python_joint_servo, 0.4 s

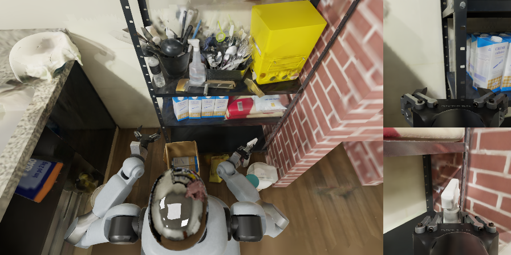R joints -58 57 -8 91 48 7 73, 527 -411 265, 68 -67 -32, -70 -72 1, 33. L joints 66 -42 -18 -133 -57 31 -35, 536 208 524, 96 -14 -26, -15 -99 -1, 102. Camera -103 -37 1483, 54 1 -84, -1 -100 -2
right.servo_j([-1.017, 0.994, -0.134, 1.585, 0.845, 0.126, 1.280])
right.gripper.move(0.033)
left.servo_j([1.154, -0.741, -0.311, -2.315, -1.003, 0.546, -0.612])
left.gripper.move(0.102)

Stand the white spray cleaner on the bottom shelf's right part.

right.servo_j([-1.030, 1.001, -0.108, 1.599, 0.827, 0.119, 1.272])
right.gripper.move(0.000)
